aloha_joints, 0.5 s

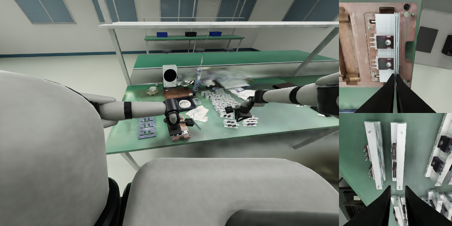R joints -70 44 -94 -49 15 2 -53, 501 -429 49, -1 -7 -100, 99 -15 0, 20. L joints -53 35 -76 -117 34 71 -17, 376 22 57, 3 -14 -99, -98 -17 -1, 3. Torso joints 572. Base. Camera 62 59 567, 70 0 -72, 0 -100 0
[-0.920, 0.606, -1.323, -2.034, 0.596, 1.239, -0.290, 0.03, -1.214, 0.763, -1.645, -0.853, 0.269, 0.032, -0.920, 0.23, 0.572, 0.000, 0.000, 0.000]

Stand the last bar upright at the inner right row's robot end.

[-1.065, 0.613, -1.336, -2.101, 0.625, 1.227, -0.299, 0.00, -1.318, 0.766, -1.661, -0.933, 0.356, 0.129, -1.077, 0.25, 0.572, 0.000, 0.000, 0.000]
